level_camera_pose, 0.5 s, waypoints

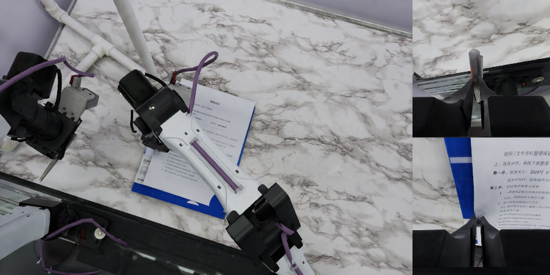R -116 703 154, -13 98 12, 94 16 -30, 8. L -331 648 127, 0 100 -2, 85 -1 -52, 10. Camera 748, 0 97 24, 100 0 0
R471676289487598512594516470008 L417662282500600498585499448010

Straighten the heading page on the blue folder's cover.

R468676285488599511594515469022 L417662282500600498585499448000
